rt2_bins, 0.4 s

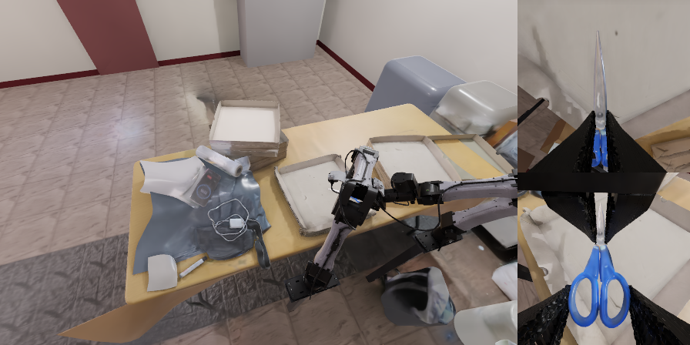R 237 -36 108, 48 61 -62, 79 -62 0, 62. L 284 25 116, -1 1 -100, 79 -61 -1, 14. Camera -122 567 950, 60 -18 -78, -30 -95 0

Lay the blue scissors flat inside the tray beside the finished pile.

0 127 127 127 127 130 128 198 128 128 128 128 128 128 110
